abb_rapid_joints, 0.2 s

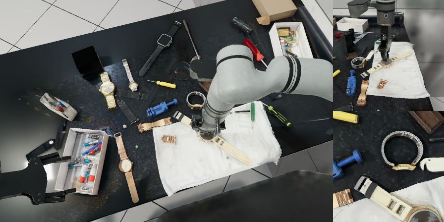R joints 59 99 -128 -88 -118 -94 268, 287 -99 43, 0 0 -100, -30 -95 0, 15. L joints -12 -64 100 65 52 96 -76, 247 250 182, 0 -82 -58, -100 0 0, 62. Camera 130 65 703, 35 -11 -93, -29 -96 0
T_ROB_R: MoveAbsJ [59.4,99.0,-128.3,-88.3,-118.2,-94.1,268.0], vmax, fine, tool0;
T_ROB_R: g_MoveTo 14.9;
T_ROB_L: MoveAbsJ [-11.6,-63.6,99.5,65.2,52.2,95.6,-76.0], vmax, fine, tool0;
T_ROB_L: g_MoveTo 62.4;

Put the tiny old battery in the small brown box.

T_ROB_R: MoveAbsJ [64.0,101.2,-128.3,-86.5,-117.6,-94.1,264.1], vmax, fine, tool0;
T_ROB_R: g_MoveTo 15.0;
